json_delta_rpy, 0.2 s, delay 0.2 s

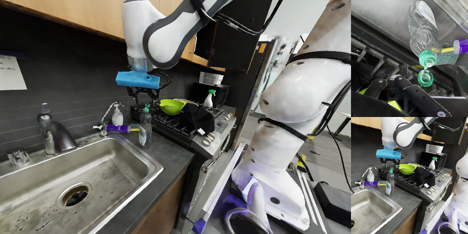R 500 124 223, 25 -30 -92, 76 65 -1, 70. Camera 73 444 382, 55 -74 -38, -77 -63 13

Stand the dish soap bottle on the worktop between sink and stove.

{"arm": {"position": {"x": 1.3, "y": -1.7, "z": -4.5}}}
